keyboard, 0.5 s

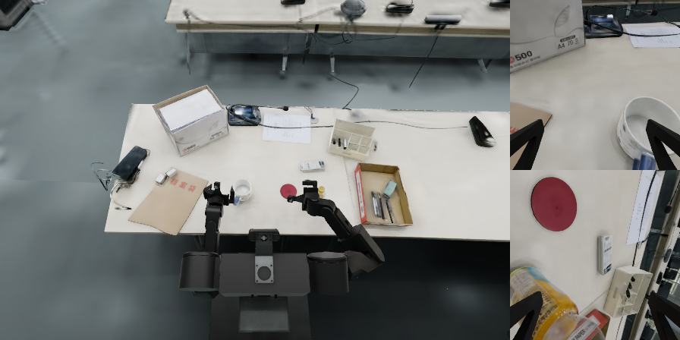R 254 1191 551, 1 67 74, -4 -74 67, 99. L -164 1200 573, 9 39 91, 99 0 -10, 99. Camera 1358, 0 87 49, 100 0 0

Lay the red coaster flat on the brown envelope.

R> d54 r56 s62 i3 e16 j11 x35 L> d127 f22 w15 k13 e23 j10
